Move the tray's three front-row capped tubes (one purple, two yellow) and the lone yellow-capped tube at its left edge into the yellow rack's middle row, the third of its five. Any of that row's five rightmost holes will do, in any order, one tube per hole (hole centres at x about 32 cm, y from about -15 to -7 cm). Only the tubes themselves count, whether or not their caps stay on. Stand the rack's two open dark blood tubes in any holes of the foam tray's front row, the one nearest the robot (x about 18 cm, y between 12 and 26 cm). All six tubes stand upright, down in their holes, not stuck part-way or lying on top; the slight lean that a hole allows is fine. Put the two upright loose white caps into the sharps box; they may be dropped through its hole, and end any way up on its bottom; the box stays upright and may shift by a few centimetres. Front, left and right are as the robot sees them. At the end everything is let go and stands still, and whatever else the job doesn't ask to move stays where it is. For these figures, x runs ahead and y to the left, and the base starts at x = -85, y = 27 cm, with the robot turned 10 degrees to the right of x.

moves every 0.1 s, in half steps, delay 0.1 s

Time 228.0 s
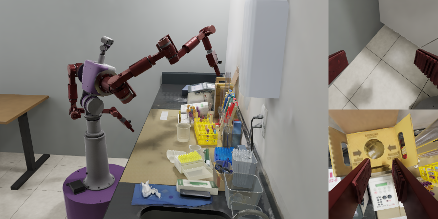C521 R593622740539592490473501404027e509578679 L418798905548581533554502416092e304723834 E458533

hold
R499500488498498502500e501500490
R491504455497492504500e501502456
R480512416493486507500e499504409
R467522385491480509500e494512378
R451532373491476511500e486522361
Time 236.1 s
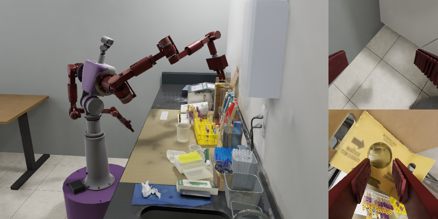C521 R599628742536593492545475414028e509579686 L418798905548581533554502416092e304723834 E458533

R416432508
R418434507
R452462504
R488488501
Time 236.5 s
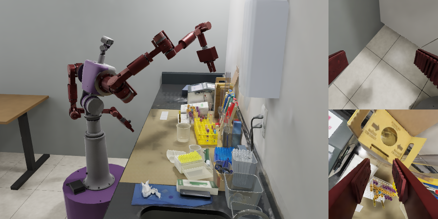C521 R582615744536593492545475414028e504571681 L418798905548581533554502416092e304723834 E458533

R500502500
hold
hold
hold
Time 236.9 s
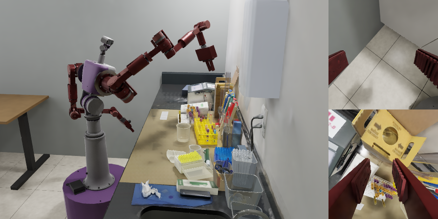C521 R581615745536593493545476414028e503570680 L418798905548581533554502416092e304723834 E458533

hold
hold
hold
hold
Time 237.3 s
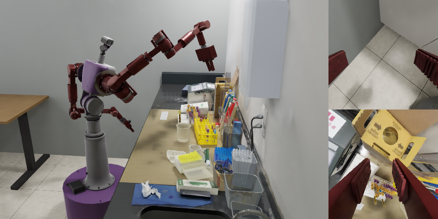C521 R581615745536593493545476414028e503570680 L418798905548581533554502416092e304723834 E458533

hold
hold
hold
hold
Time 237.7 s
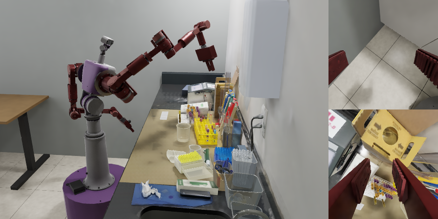C521 R581615745536593493545476414028e503570680 L418798905548581533554502416092e304723834 E458533

hold
hold
hold
hold
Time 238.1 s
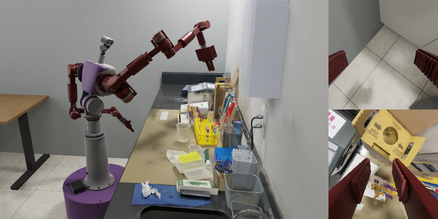C521 R581615745536593493545476414028e503570680 L418798905548581533554502416092e304723834 E458533

done
